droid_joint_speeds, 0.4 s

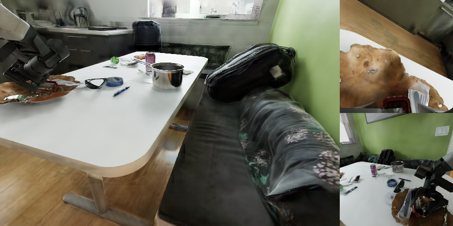R joints 27 120 74 -23 -64 -99, 331 316 59, -27 87 -41, 75 45 48, 74. Camera 190 -508 299, 68 55 -48, 65 -76 4

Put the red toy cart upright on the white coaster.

[0.00, 0.00, 0.00, -0.01, 0.01, 0.01, 0.00]
